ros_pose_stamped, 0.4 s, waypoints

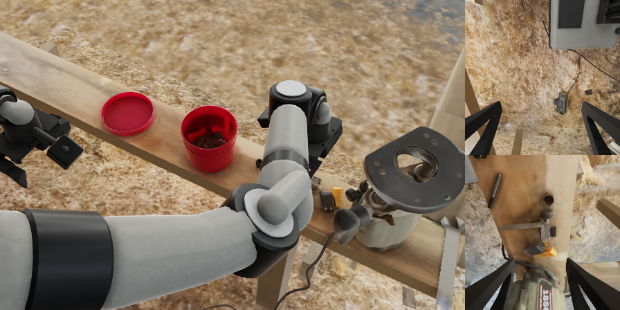R 561 -256 93, -3 -15 -99, 100 -9 -1, 58. L 287 171 146, -5 -3 -100, -100 2 5, 89. Camera -14 -384 921, 51 27 -82, 47 -88 0
right_pose: {position: {x: 0.5605, y: -0.2556, z: 0.0933}, orientation: {x: 0.736, y: 0.672, z: -0.062, w: 0.049}}
right_gripper: {position: 0.0575}
left_pose: {position: {x: 0.2867, y: 0.1714, z: 0.1457}, orientation: {x: 0.700, y: -0.713, z: -0.010, w: 0.028}}
left_gripper: {position: 0.0893}

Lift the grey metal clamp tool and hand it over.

right_pose: {position: {x: 0.5639, y: -0.2528, z: 0.0898}, orientation: {x: 0.732, y: 0.677, z: -0.056, w: 0.053}}
right_gripper: {position: 0.0583}
